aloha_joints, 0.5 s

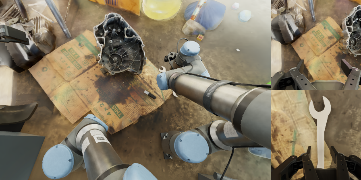R joints -78 -94 -136 -39 90 -6, 399 -309 30, 0 0 -100, 30 -95 0, 49. L joints -44 -54 -109 -84 71 40, 376 338 435, 49 3 -87, 3 -100 -2, 88. Camera 54 -18 755, 37 -7 -93, -9 -100 3
[-0.768, -0.948, -1.910, -1.459, 1.241, 0.697, 1.00, -1.360, -1.643, -2.382, -0.682, 1.578, -0.106, 0.56]

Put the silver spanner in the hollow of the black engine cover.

[-0.768, -0.948, -1.910, -1.459, 1.241, 0.697, 1.00, -1.360, -1.662, -2.388, -0.657, 1.577, -0.106, 0.56]
